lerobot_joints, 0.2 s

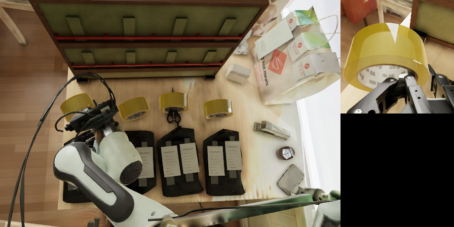R joints 37 85 51 -112 -11 196 103, 695 91 51, 62 53 -57, 65 -76 0, 23. Camera 469 -108 899, 28 -9 -96, 14 -98 13
{"j1.pos": 37.4, "j2.pos": 84.6, "j3.pos": 51.3, "j4.pos": -111.6, "j5.pos": -10.6, "j6.pos": 196.0, "j7.pos": 103.4, "grip.pos": 26}

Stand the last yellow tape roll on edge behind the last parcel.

{"j1.pos": 36.8, "j2.pos": 84.6, "j3.pos": 51.4, "j4.pos": -112.3, "j5.pos": -10.8, "j6.pos": 195.8, "j7.pos": 103.2, "grip.pos": 8}
